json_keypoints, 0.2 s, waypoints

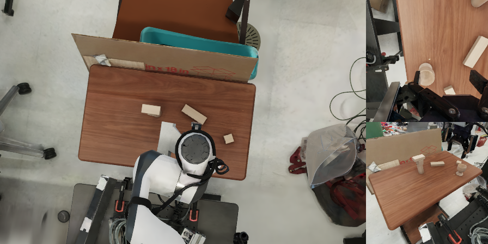R 527 -72 120, 0 0 -100, 100 2 0, 88. Camera 546 -41 1333, 4 1 -100, 17 -99 0
{"arm": {"points": [527.1, -71.6, 239.9, 473.3, -72.8, 119.8, 581.1, -71.1, 120.0]}}

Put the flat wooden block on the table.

{"arm": {"points": [573.8, 9.0, 256.1, 520.0, 7.8, 136.0, 627.8, 9.3, 136.1]}}
